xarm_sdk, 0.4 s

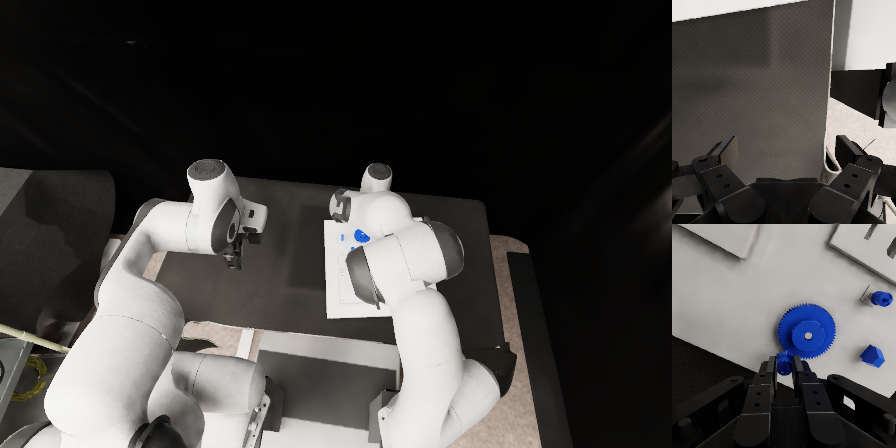R 619 -85 62, 10 4 -99, -58 81 -3, 14. L 327 250 316, -2 -1 -100, -100 0 2, 85. Camera -81 -23 1156, 53 4 -85, 10 -100 2
right.set_servo_cartesian([619.2, -84.6, 62.2, -178.2, 6.1, -144.0])
right.set_gripper_position(141)
left.set_servo_cartesian([326.6, 250.3, 316.3, 179.0, -0.5, -89.7])
left.set_gripper_position(850)

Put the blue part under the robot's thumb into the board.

right.set_servo_cartesian([624.9, -84.3, 54.0, -178.0, 5.8, -143.9])
right.set_gripper_position(0)
